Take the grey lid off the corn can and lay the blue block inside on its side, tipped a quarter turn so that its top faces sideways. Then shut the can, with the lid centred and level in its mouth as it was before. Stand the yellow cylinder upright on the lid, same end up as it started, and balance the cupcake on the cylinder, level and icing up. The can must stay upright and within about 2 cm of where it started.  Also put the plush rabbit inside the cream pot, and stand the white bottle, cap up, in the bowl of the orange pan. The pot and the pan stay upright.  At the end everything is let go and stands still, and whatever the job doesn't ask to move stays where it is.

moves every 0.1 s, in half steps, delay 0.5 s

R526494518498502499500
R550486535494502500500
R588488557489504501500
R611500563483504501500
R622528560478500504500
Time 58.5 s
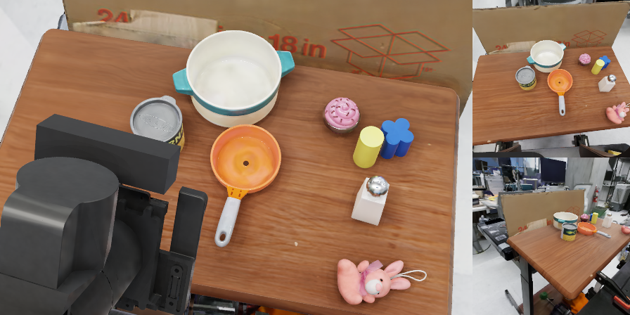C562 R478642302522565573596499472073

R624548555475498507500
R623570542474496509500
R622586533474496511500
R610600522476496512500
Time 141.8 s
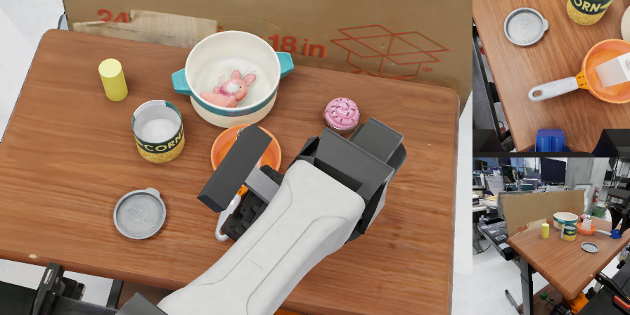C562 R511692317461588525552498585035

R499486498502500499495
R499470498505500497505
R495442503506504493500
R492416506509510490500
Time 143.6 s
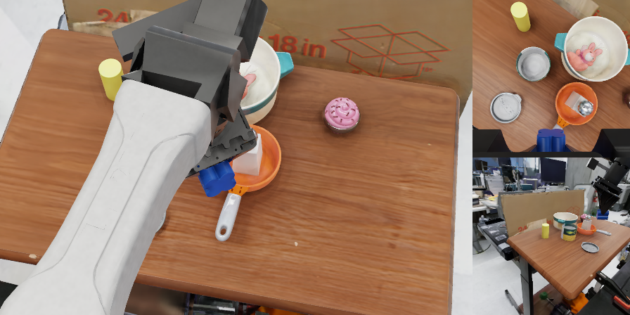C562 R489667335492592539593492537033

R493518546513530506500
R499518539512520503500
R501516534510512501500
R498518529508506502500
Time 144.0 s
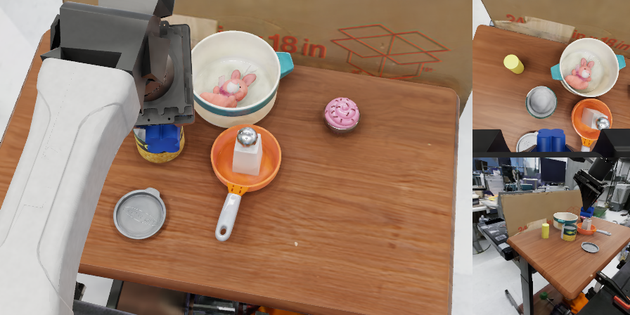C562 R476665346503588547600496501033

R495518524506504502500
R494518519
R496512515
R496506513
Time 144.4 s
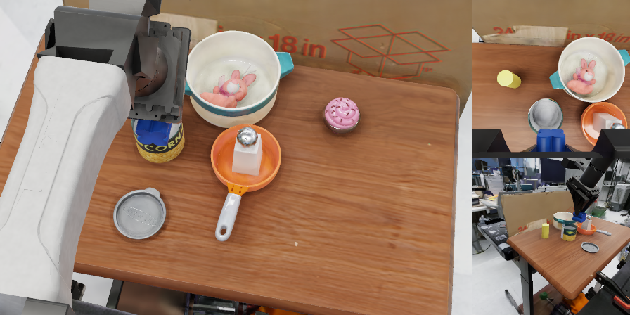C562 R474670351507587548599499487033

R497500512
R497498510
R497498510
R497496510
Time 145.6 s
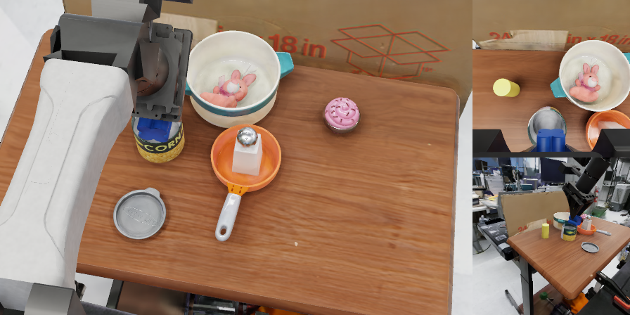C562 R474675354508586550599500485033

R498502506
R497504512502498499500
R496510520504498499500
R495508524507498498500
R498508522506498500500
R499510516
R503516511502500501500
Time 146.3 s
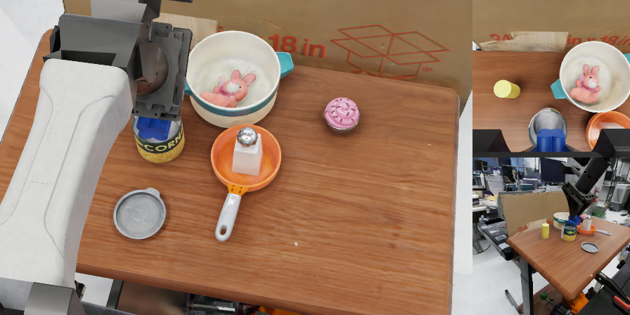C562 R474675355508586550599500485033

R502520507500500500500
R501528502496500501500
R502534501
R501534498494500500500
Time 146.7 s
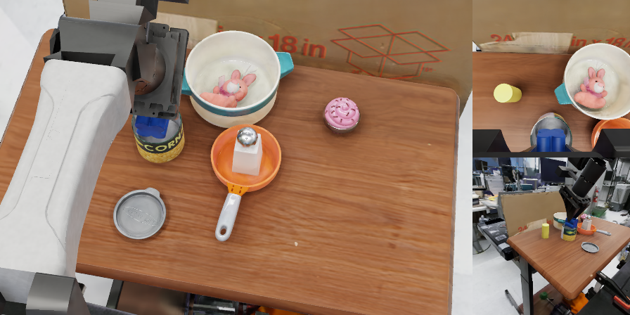C562 R473678357507586551599500485033

R500530500496500501500
R501526498496500501500
R501526498
R501524498496500501500
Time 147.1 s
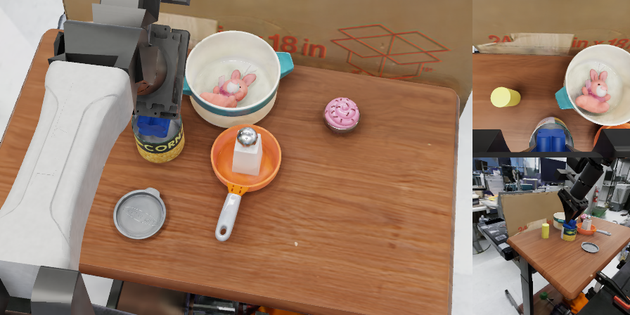C562 R473682359507586551599500485033

R501524498
R501520498496500501500
R501514498
R501506498
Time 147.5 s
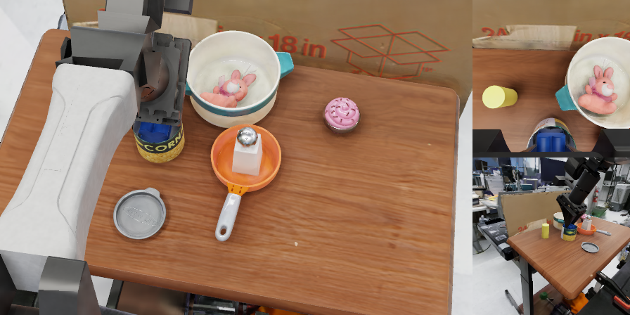C562 R473686359507587549599500485033

hold
hold
hold
hold
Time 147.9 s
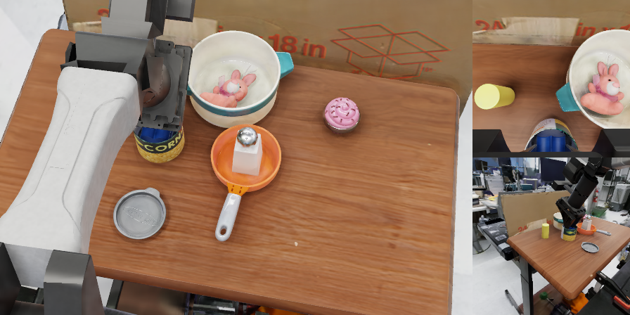C562 R473689359507588547599500485033

hold
hold
R501500498498500499514
R501500498498500499509
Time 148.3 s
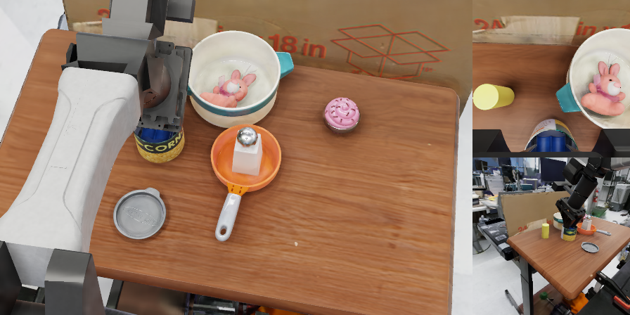C562 R473689359507588547599500485033

R501500498498500501505
hold
hold
hold
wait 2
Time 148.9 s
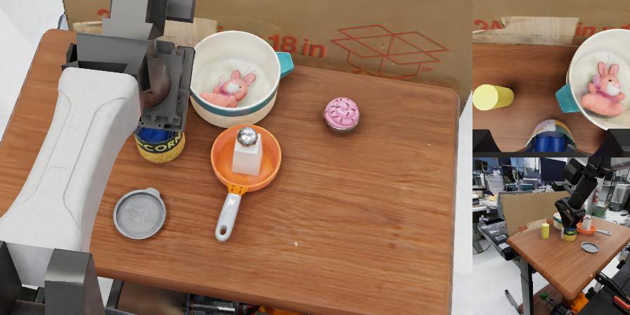C562 R473689359507588547599500485042

R501488498502498501500
R501478498504500499500
R500458500509500498500
R500438500511500499500
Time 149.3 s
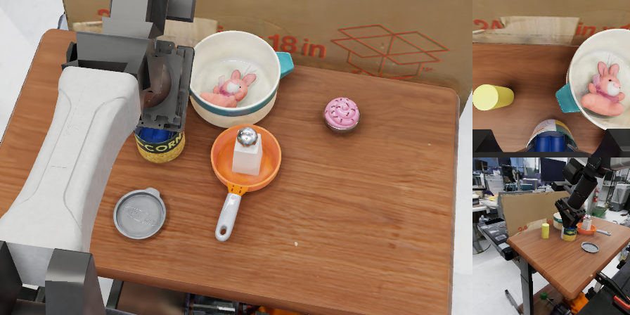C562 R473689359507588547599500485041

R501414498515500498500
R501390498521500498500
R497368489528500496500
R492362477531502494500
R484378454531504494534
R477398441533506495534
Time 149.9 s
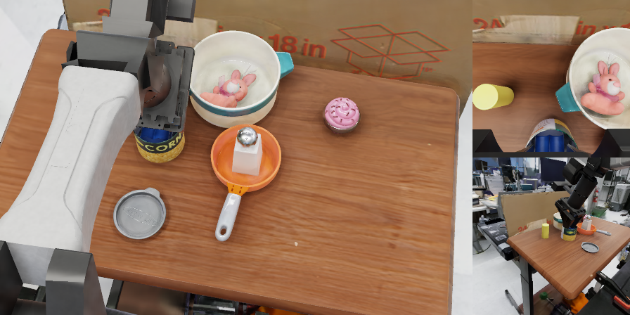C562 R473689358507588546599500485041

R473434421531510494521
R473458415531512494500
R478484419531512494500
R484500425531512494500
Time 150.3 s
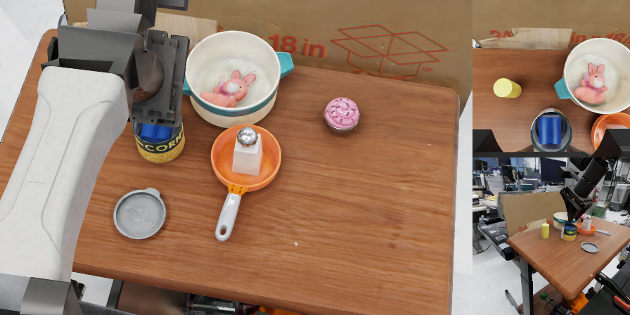C562 R472674353508584553599500485054

R493512446529512494500
R498516464527510493500
R505514491526510495500
R509514505524508497500
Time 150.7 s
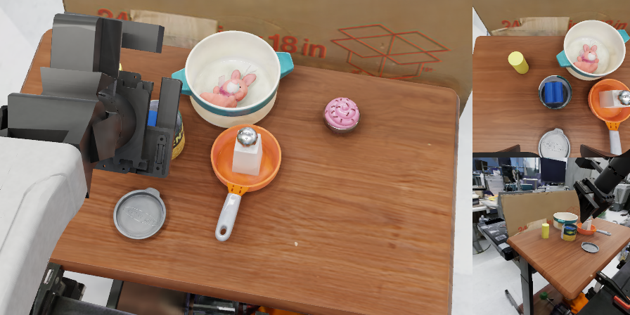C562 R467672336510582556598500482075

R510508517522506496500
R510502522520506495500
R510500522516504496500
R510504517511504497500
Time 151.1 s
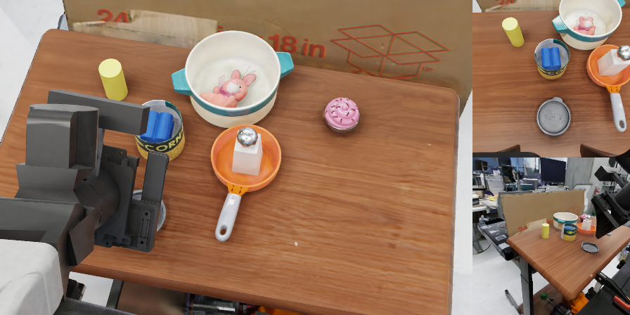C562 R464681321514580558597499478075

R509506513509504498500
R508508507507504498500
R507504504507502498500
R506500502505502497500
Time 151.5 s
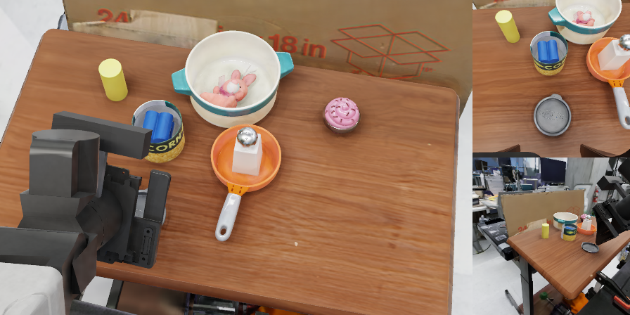C562 R465684322515578561597500476075

R506500502505502497500
R504500501
R506500502505502497500
R506498502
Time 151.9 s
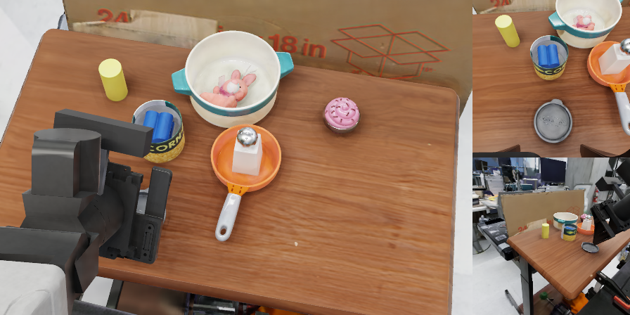C562 R465685324516576563597500476075

R504496501
R501494502
R499494502
R500494500
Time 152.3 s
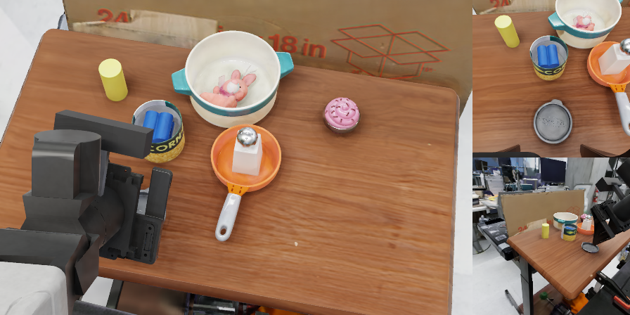C562 R465686324516576563597500475075

R500494500
R500494500
R500494500
R500494500
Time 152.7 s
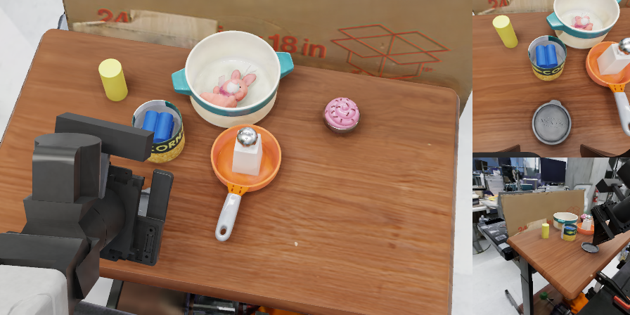C562 R466686324517575564597499475075

R500494500
R500494500
R500496500
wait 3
R502508507
R504516514502500501500
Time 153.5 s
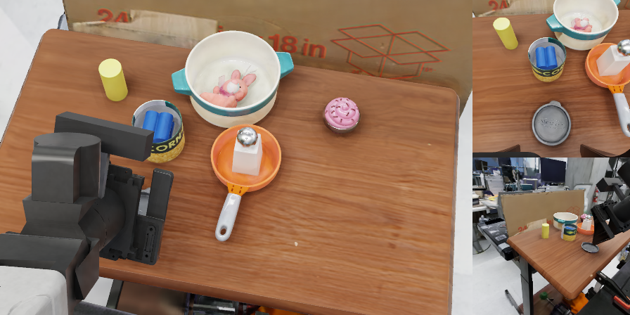C562 R466685324517575564597499475075

R507528525504502501500
R511540534506502500500
R513552535
R513552533504502501500
R513546529
R510540524
R505538518
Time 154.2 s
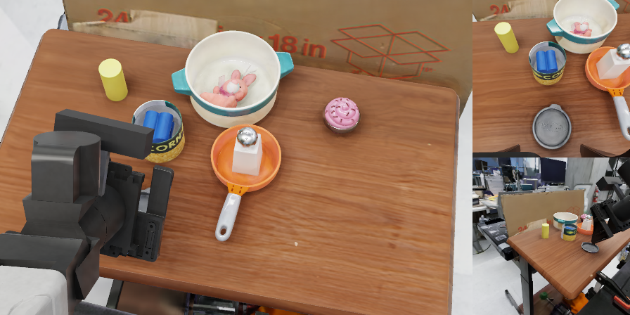C562 R466686326518573566597500475075

R501536511498500501500
R500534506
R499532502
R499526502
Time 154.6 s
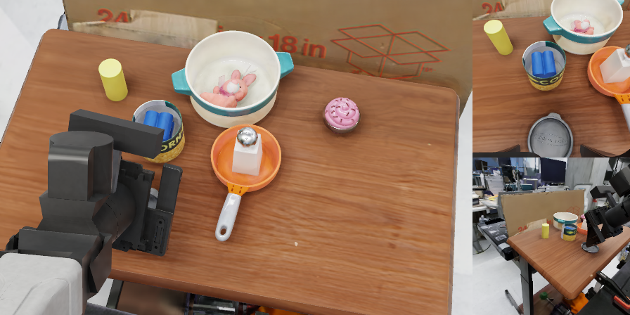C562 R468691330518572567596500473075

R499522504
R499522502
R499524502
R499524502
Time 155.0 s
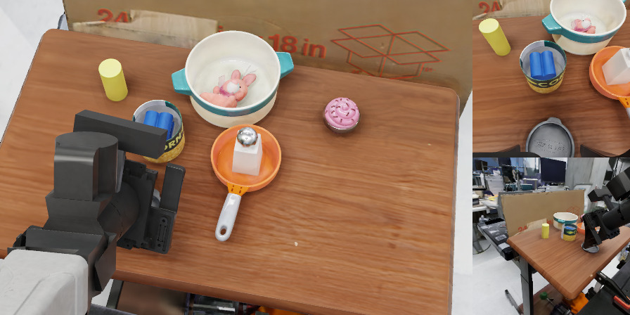C562 R468694331519572567596500473075

R500520500
R500510500
hold
hold
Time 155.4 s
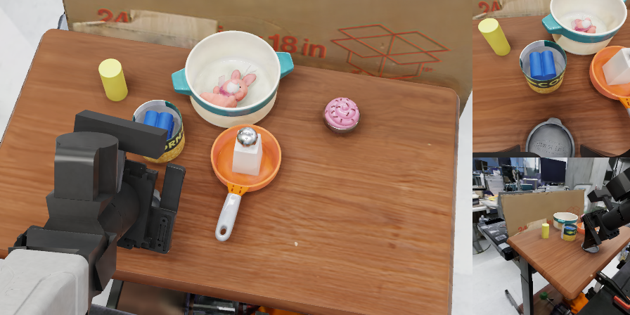C562 R468694331519572567596500473075

hold
hold
hold
R500500500500500500493
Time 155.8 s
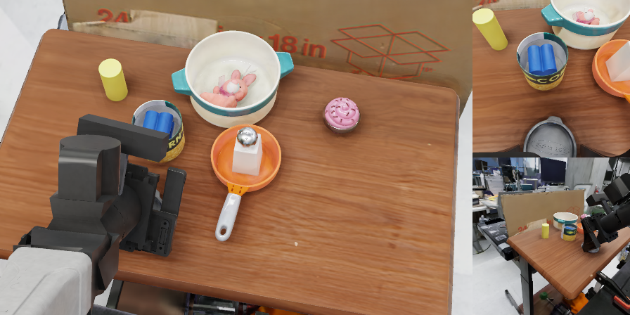C562 R468697331519573566596500473075

R500500500500500500493
R500500500500500500485
R500500500500500500485
R500500500500500500485
R500500500500500500485
R500500500500500500493
